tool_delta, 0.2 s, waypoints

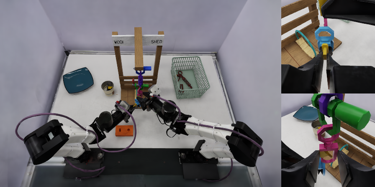R 12 737 423, -69 4 73, 73 -2 69, 33. L -31 815 398, 70 4 71, 71 0 -70, 6. Camera 956, 1 86 51, 100 -1 0

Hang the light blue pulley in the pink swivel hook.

R500495500504500501467 L510500506500502499494
